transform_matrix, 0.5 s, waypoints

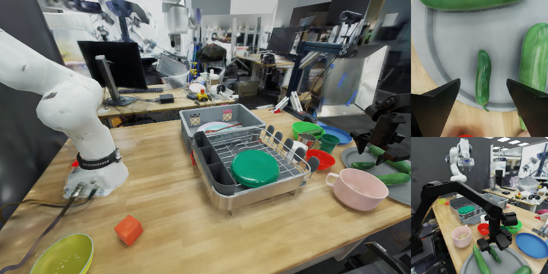R 349 -250 60, -4 -13 -99, -98 18 2, 71. Camera 47 571 519, 80 -25 -55, -30 -95 0
matrix: -0.171 -0.984 -0.045 0.349 -0.976 0.175 -0.130 -0.250 0.136 0.021 -0.990 0.060; gripper: 0.071

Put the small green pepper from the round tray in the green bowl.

matrix: -0.169 -0.985 -0.047 0.347 -0.973 0.174 -0.152 -0.250 0.157 0.020 -0.987 0.037; gripper: 0.056
